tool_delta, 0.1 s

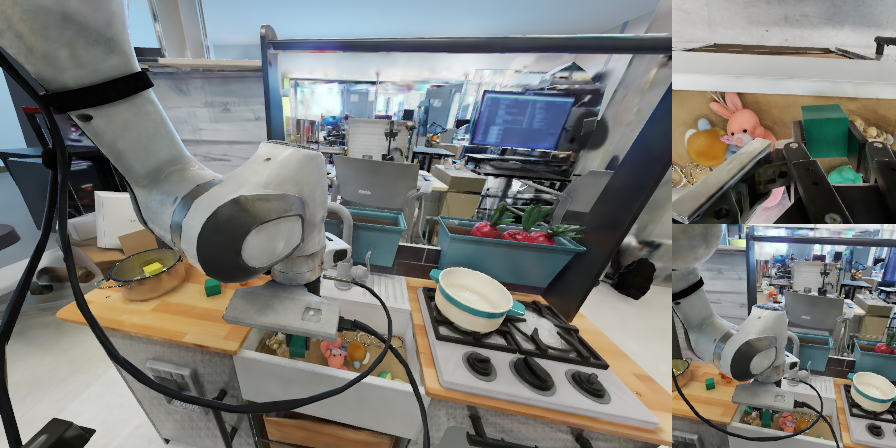R -52 368 263, 0 100 -1, -99 1 11, 29. Camera 528, 2 43 90, 100 -5 0

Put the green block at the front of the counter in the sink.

R487496533500500504471
